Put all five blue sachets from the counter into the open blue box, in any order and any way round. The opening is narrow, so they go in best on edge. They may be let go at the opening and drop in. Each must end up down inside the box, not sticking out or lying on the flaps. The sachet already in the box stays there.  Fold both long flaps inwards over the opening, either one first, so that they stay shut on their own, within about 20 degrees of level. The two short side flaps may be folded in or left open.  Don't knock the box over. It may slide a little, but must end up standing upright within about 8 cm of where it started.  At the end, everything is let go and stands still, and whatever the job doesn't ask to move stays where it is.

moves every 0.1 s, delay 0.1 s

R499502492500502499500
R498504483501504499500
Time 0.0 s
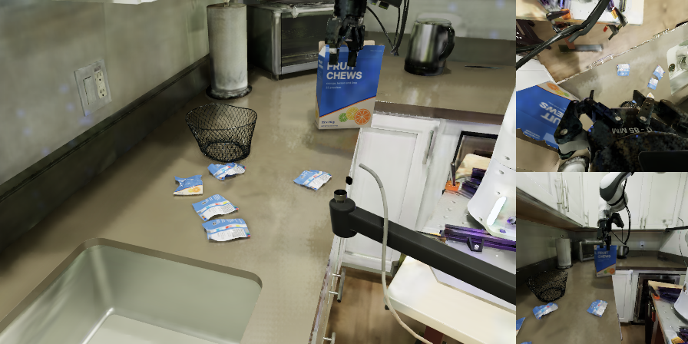C531 R553576503493596471436474428087e637473440

R495511475502512496500
R492516470503519495500
R488523467505527493500
R487528465506532492500
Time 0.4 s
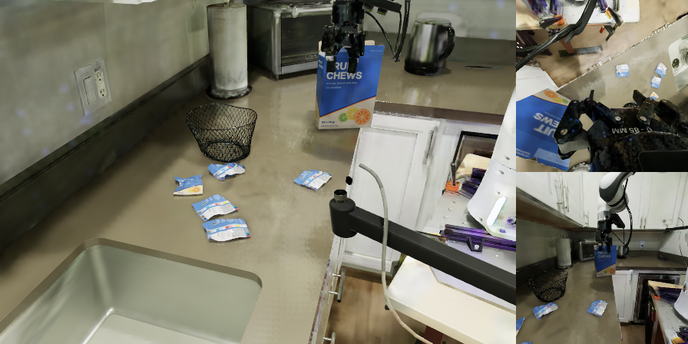C531 R550581496496596473425479437087e636473438

R486531465506536492500
R487532466507538492500
R487532468507539492500
R487532469507539493500
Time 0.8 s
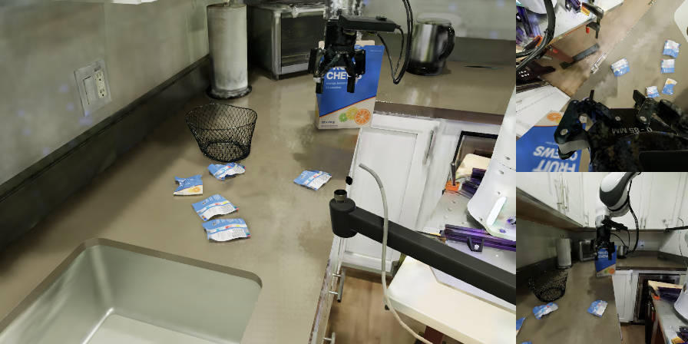C531 R546590487497598479408489462087e636473436

R486533470507539493500
R486534472507539494500
R485536472507539494500
R485537473507539495500
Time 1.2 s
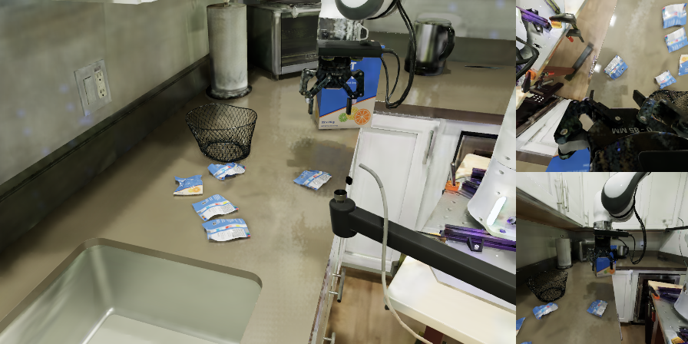C531 R542599478498599486400498499087e633473435

R485538473508539495500
R484539473508539496500
R485536476507536497500
R486534478506533498500
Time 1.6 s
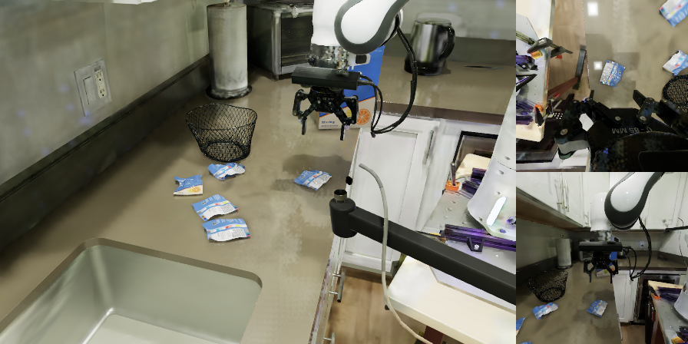C531 R538611468500600495409502541087e625474436

R489532484505526498500
R490530489504521499500
R493525494503514500500
R494520497502509501500
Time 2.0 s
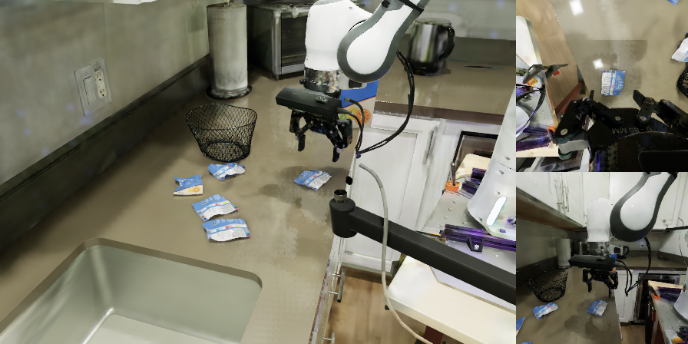C531 R536619463501600499419501559087e619475439

R495513499501505501500
R496507500501503501500
R496502501
R496500501
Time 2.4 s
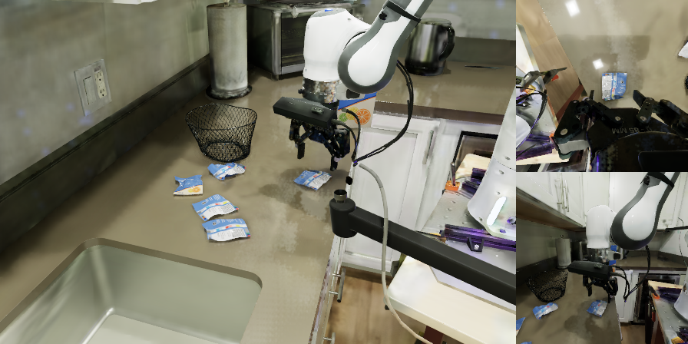C531 R536623463501600499422501563087e616476441

R496500501
R496500501
R497500501
R498500500
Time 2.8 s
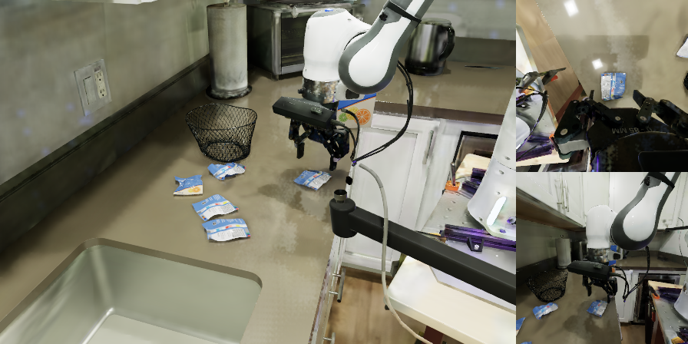C531 R535623463500600500423500564087e615476441

hold
hold
hold
hold
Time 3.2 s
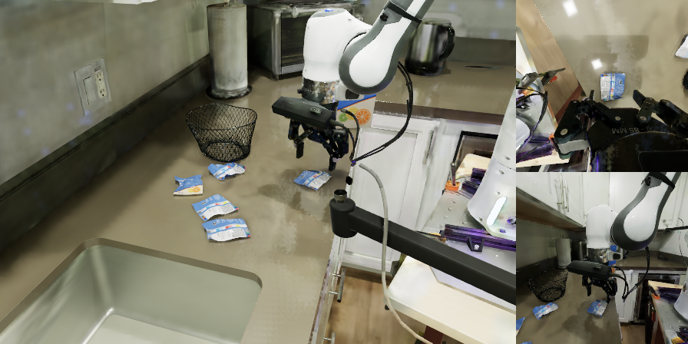C531 R535623463500600500423500564087e615476441

hold
R499503502
R498505503
R498508504
R498510505
R498510506499499500500
R498510507
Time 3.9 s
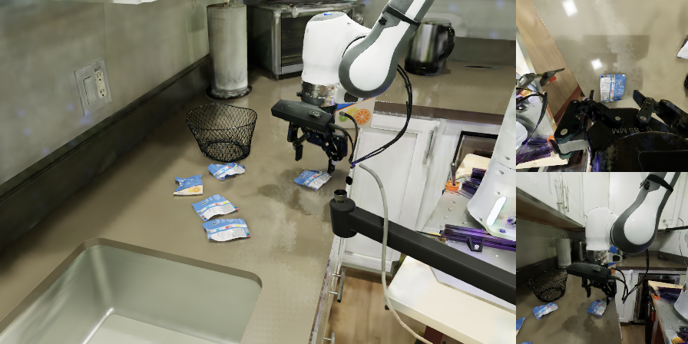C531 R534626463500600500423500564087e613477443

R499510507
R499510507
R500510506
R500511506
